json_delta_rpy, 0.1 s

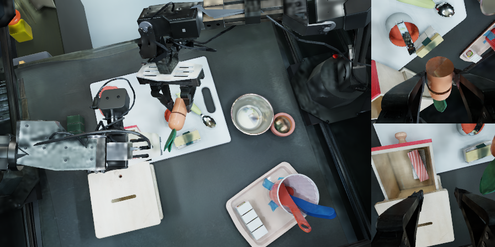R 52 -95 168, -15 9 -98, 17 98 7, 44. L -23 33 140, 54 14 -83, 41 82 40, 35. Camera 156 -8 769, -21 7 -97, 26 96 1

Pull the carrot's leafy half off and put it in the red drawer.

{"right": {"position": {"x": 4.7, "y": 10.0, "z": 7.5}, "rotation": {"roll": -1.6, "pitch": 1.6, "yaw": -3.3}, "grip": 0.72}, "left": {"grip": 0.47}}
